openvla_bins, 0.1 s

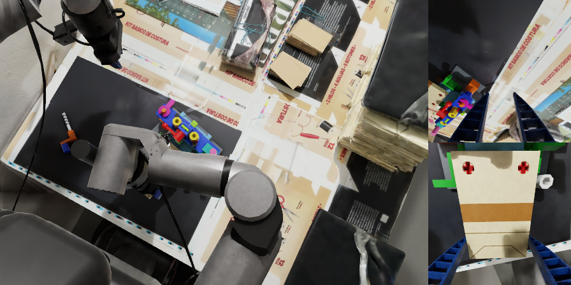R -187 96 879, 0 21 98, 75 65 -14, 94. L -240 -217 849, 6 28 96, -6 -96 28, 38. Camera 971, 0 -22 -98

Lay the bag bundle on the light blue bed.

128 128 130 128 128 128 200 128 128 128 128 128 128 96
